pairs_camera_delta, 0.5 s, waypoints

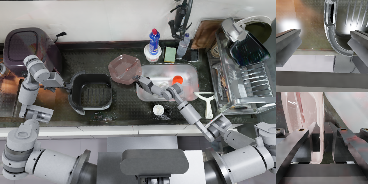R -22 -88 1380, -52 -31 79, 44 70 56, 5. L -435 -8 1165, 1 34 94, 100 -1 -1, 74. Camera 1298, 0 -34 -94

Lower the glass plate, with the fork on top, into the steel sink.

R: position x=+16 y=+4 z=-12 rotation rx=-1.4 ry=+0.0 rz=-1.8 grip=-5 | L: rotation rx=+0.0 ry=+0.0 rz=+0.0
